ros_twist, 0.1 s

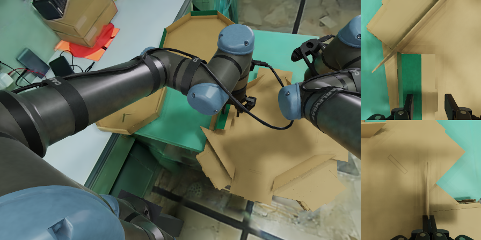R 578 -91 71, 14 15 -98, 74 -67 0, 2. L 436 101 94, 0 0 -100, 6 -100 0, 42. Camera 91 13 751, 35 32 -88, 37 -91 -18

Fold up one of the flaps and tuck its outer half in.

right_twist: {linear: {x: 0.000, y: 0.000, z: 0.000}, angular: {x: 0.00, y: 0.00, z: 0.00}}
right_gripper: {position: 0.000}
left_twist: {linear: {x: -0.008, y: 0.050, z: -0.025}, angular: {x: 0.00, y: 0.00, z: 0.00}}
left_gripper: {position: 0.042}
